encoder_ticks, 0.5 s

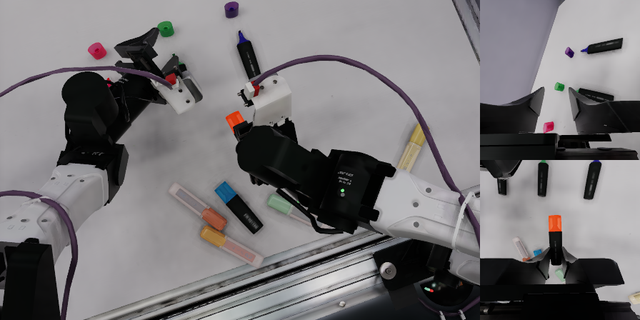R joints 47 86 49 -15 19 36, 268 -60 78, 63 22 -74, 15 -97 -17, 26. L joints -25 119 60 44 29 52, 477 26 88, 56 -79 -23, -67 -29 -68, 56. Camera 174 -1 734, 13 -5 -99, -32 -95 0
2580,3025,2610,1880,2260,2454,26,1765,3405,2730,2549,2383,2640,56

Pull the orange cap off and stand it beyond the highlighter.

2449,3005,2627,2028,2020,2601,9,1820,3389,2671,2689,2613,2895,57
